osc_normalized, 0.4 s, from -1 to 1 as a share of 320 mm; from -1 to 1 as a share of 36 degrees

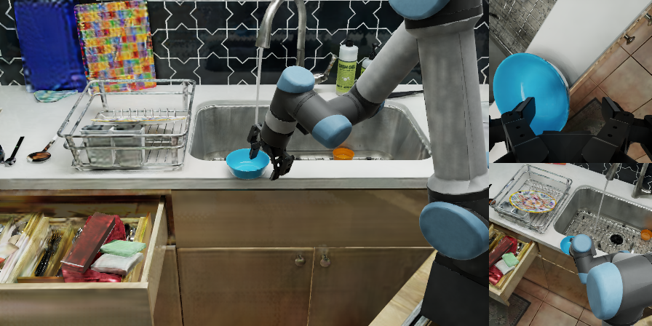R 536 82 48, 35 -4 -94, -93 9 -35, 75. Camera -181 930 731, 58 -63 -52, -74 -68 0

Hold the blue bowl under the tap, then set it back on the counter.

[-0.021, 0.002, 0.056, 0.000, 0.000, 0.000, -0.76]
